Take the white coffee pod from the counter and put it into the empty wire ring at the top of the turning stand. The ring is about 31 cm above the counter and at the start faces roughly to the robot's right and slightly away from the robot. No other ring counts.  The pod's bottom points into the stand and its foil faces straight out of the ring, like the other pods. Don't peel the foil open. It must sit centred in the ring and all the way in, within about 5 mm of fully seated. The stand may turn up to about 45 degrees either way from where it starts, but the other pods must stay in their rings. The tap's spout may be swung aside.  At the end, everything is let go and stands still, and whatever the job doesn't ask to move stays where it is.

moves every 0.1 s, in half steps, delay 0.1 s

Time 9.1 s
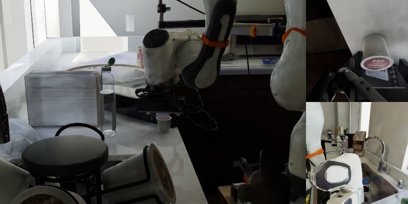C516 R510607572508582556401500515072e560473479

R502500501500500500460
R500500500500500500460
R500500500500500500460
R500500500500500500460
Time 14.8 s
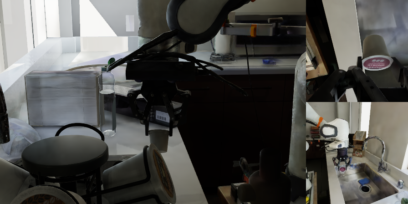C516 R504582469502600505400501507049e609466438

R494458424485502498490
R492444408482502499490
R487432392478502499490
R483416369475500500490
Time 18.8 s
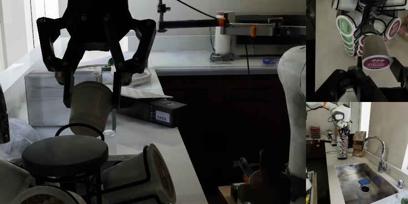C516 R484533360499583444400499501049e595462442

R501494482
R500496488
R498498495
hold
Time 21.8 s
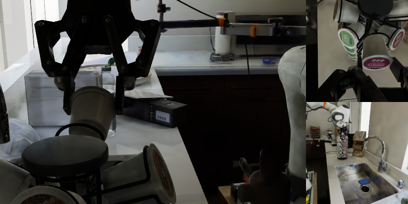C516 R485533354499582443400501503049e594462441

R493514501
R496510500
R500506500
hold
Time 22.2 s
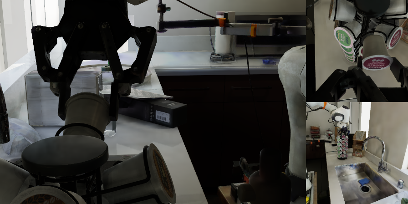C516 R484535354498582443400501505049e593462440

hold
hold
hold
hold
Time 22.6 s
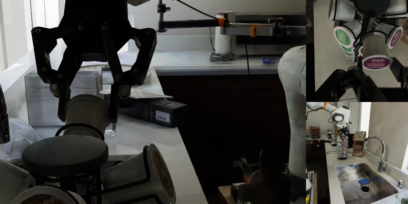C516 R484535354498583444400500504049e593462440

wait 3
R499500497
R499502493
R500504488
R500508484
R499508486
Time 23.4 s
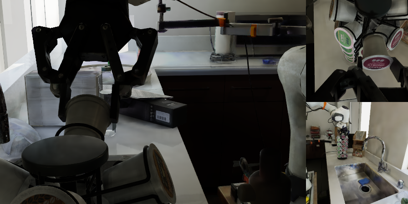C516 R484535353497583444400500504049e593462441

R498510483
R497510480
R497510480
R497510477
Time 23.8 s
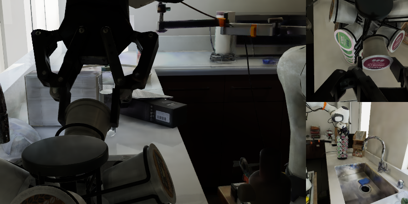C516 R484536352497583444400499504049e593462441

R496508475
R496508475
R496508475
R495506472
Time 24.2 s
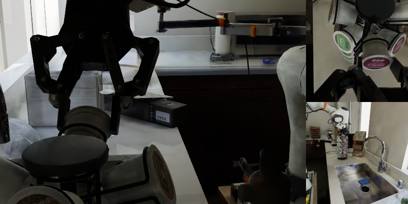C516 R485537349497583444400499504049e592462440

R494506474
R494508474
R500500500500500500490
R500500500
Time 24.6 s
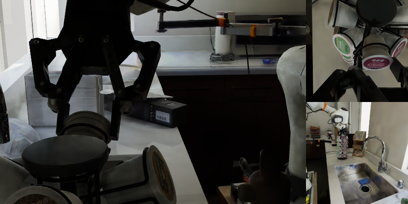C516 R485538348497583444400499504049e591462440

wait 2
R497502496
R496502491
R497504489
R495504484
R494506478499500497490
R491506479
R492506482
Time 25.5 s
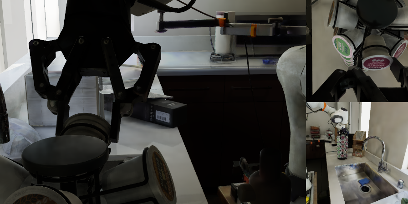C516 R485538347496583444400498504049e591462440

R493504484
R494504485
R493504487
R493504487
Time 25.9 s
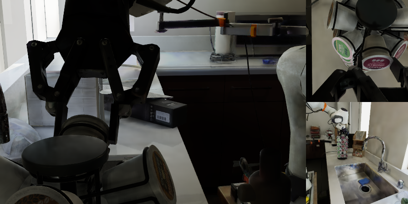C516 R484538346496583444400498504049e590462439

R495504488
R495502493
R497502496
hold
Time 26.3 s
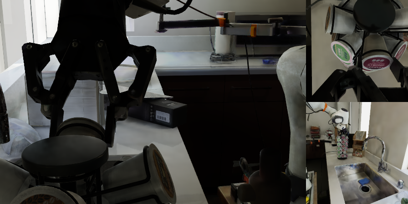C516 R483538345497583444400499504049e588462439

R504500497
R504500497
R504500497501500498517
R504500497501500498517
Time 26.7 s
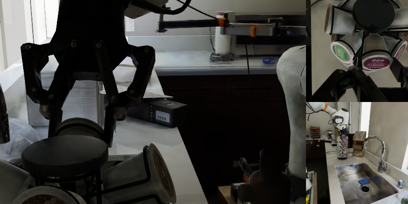C516 R483538345497583444400499504049e588462439

R504500497501500498517
R500500500500500500510
R496494507
R494494510
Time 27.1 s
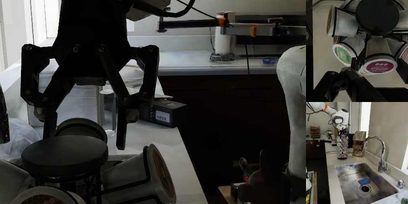C516 R484539343498583444400500504066e587462438

R497494510
R501496507
R504496505
R504496505
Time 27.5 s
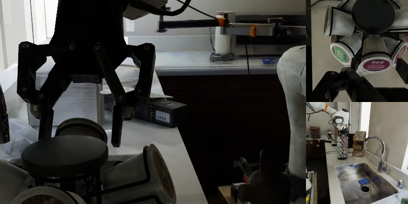C516 R483539344497583444400500505066e588462438

R504498505
R504478521
R506460538
R507442554
R505432560
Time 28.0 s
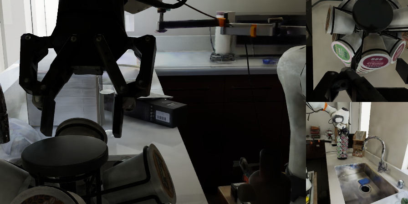C516 R483536346497583444400500505066e590462439

R507428561
R506430558
R504452541
R503476524
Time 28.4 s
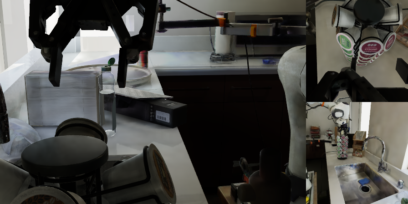C516 R484525355497582444400500505066e595463441

R502494508
R500504500
R500506500
R498506499
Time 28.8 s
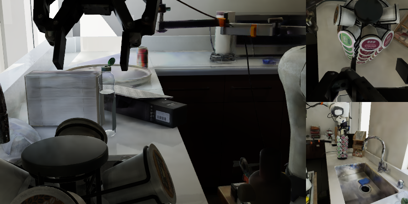C516 R485522357496582444400499505066e597463442

R498506499
R497506498
R497504498
R497504498
hold
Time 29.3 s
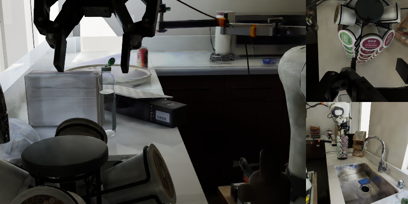C516 R485523357497583444400500505066e597463442

hold
hold
R498496499
R498496499
hold
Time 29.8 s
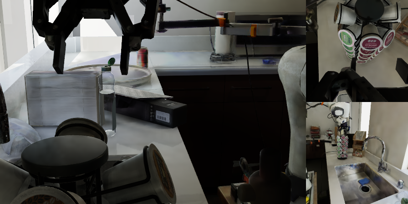C516 R484523357497583444400500504066e597463442

hold
hold
hold
hold
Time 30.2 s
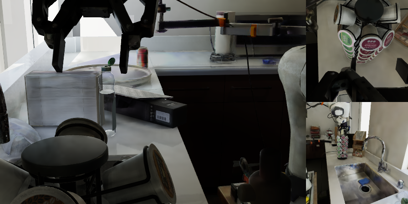C516 R484523357497583444400499504066e597463442

hold
hold
hold
hold
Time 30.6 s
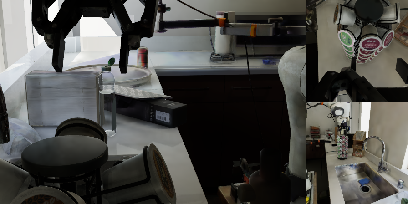C516 R484523357497583444400499504066e597463442

hold
hold
hold
hold
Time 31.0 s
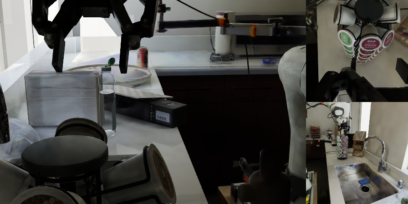C516 R484523357497583444400499504066e597463442

done
